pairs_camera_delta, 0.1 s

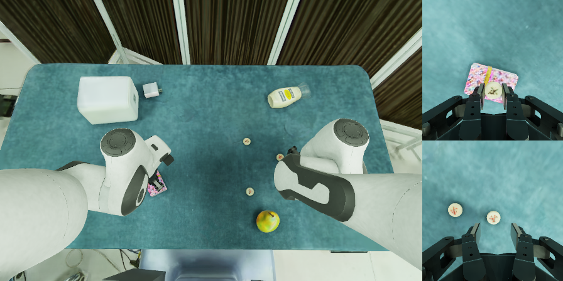R 277 104 804, -1 37 93, 56 77 -30, 44. L -190 126 808, -1 38 93, 71 65 -26, 24. Camera 854, 1 -37 -93

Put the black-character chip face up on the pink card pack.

R: position x=+0 y=+1 z=+9 rotation rx=+0.0 ry=-0.8 rz=-2.1 grip=+1 | L: position x=-3 y=+2 z=+5 rotation rx=+0.1 ry=+0.1 rz=+0.1 grip=-24
